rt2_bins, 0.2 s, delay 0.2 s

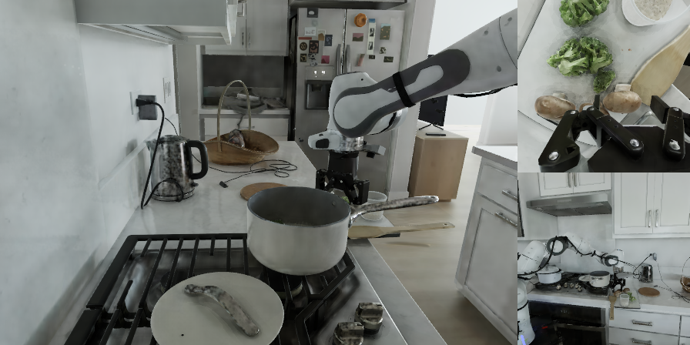R 686 -67 56, -3 1 -100, -99 10 3, 75. Camera 297 695 429, 63 -71 -31, -75 -66 2

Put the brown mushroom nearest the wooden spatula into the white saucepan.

0 128 129 124 127 127 128 35
